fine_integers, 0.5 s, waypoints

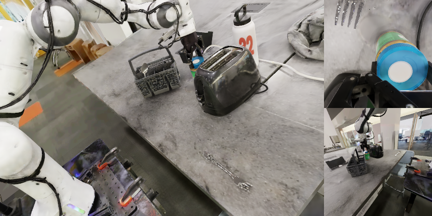R 735 93 121, 1 0 -100, 99 17 1, 72. Camera 195 -615 610, 30 75 -59, 73 -58 -36
73467,9323,12060,20266,23942,75,7160

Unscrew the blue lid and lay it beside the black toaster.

74872,9484,11060,18410,25481,-56,5003
